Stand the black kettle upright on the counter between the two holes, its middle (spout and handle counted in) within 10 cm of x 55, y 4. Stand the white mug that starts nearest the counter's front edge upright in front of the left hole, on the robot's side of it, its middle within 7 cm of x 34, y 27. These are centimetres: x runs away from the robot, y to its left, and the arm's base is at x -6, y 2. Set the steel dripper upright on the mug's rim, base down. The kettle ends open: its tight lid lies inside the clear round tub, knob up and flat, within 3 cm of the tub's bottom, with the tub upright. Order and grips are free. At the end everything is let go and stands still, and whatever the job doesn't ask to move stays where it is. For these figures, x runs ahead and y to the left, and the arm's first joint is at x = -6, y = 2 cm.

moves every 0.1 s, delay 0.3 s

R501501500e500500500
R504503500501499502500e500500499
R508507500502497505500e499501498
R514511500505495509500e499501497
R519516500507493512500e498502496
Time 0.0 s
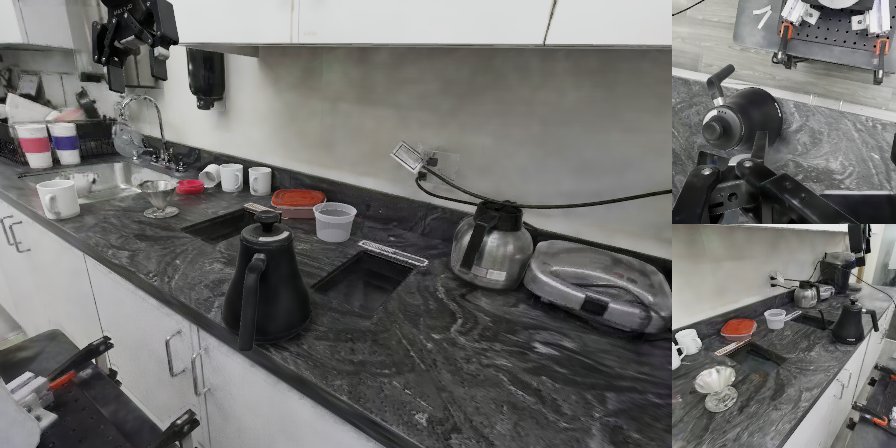C522 R429509382512593467411525537088e385447292

R524519499510492515500e496503494
R527521497513491516500e494504492
R529523496516490516500e492505489
R531523494519489516500e490506487
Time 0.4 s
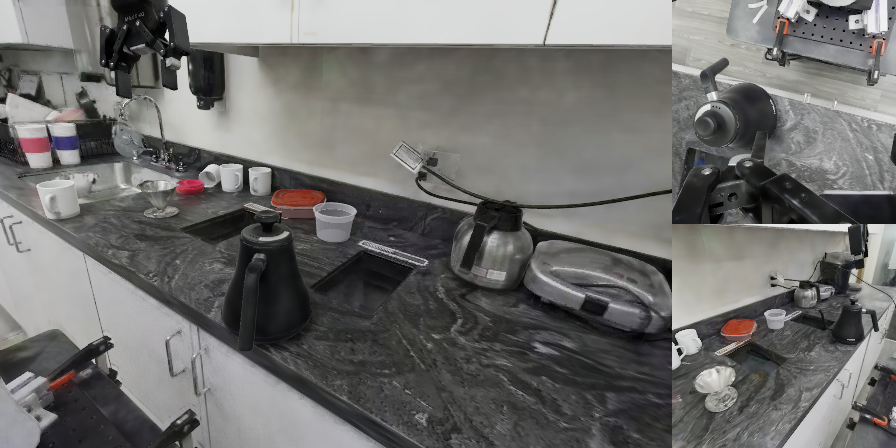C522 R433512382507595470407517534088e386447292

R532524492522488515500e488507485
R533523491524488513500e487508484
R535523490526488510500e486509484
R535522488528489507500e485509484
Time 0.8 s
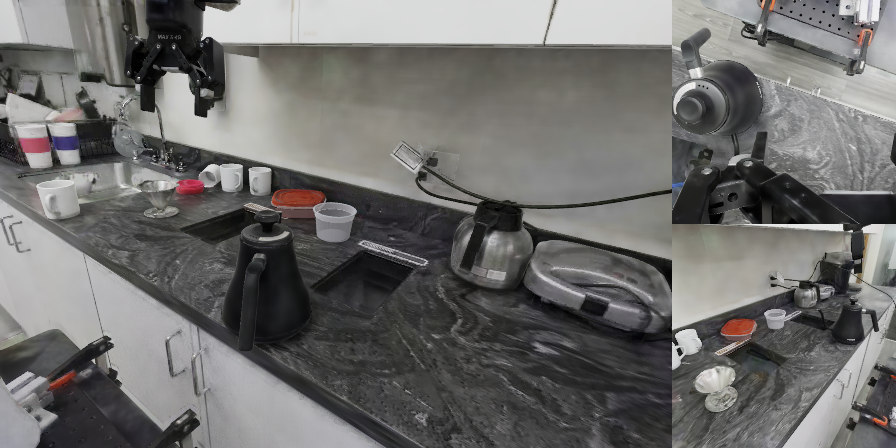C522 R443519382493598483403498525088e385447291

R536521487529489504500e483510483
R536519484530490501500e482511484
R535518483530492498500e481511484
R534516481529493495500e481511485
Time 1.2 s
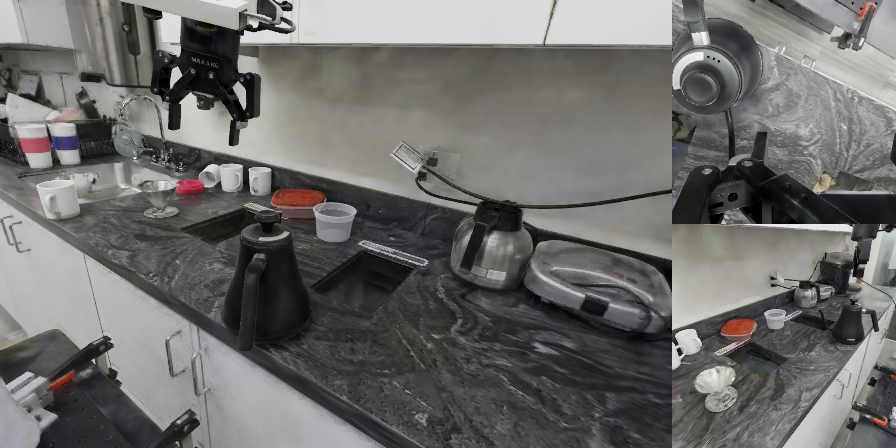C522 R454526378483598505402482512088e383449288

R531515480527495493500e481512486
R529513480524496491500e481511487
R526511480522497489500e481511488
R523510481519498489500e482511489
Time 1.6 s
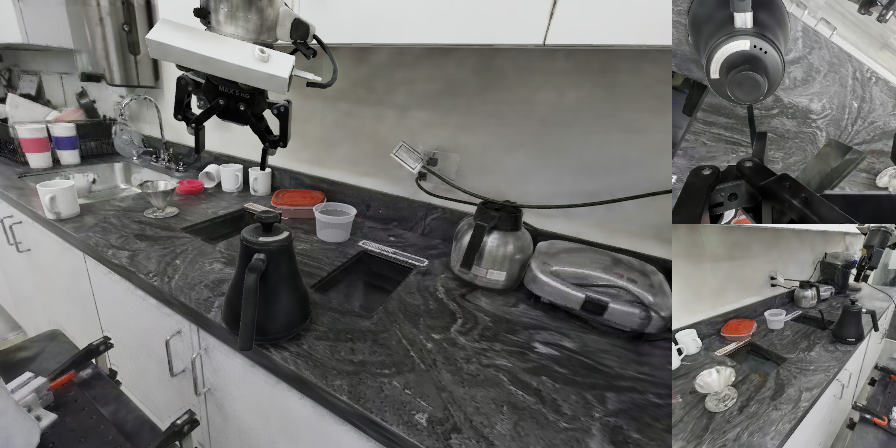C522 R465531374481594527402480500088e380450285

R520508483517499489500e483510490
R516506485514500490500e485509492
R512504488511500491500e487508493
R508502492508500493500e489507494
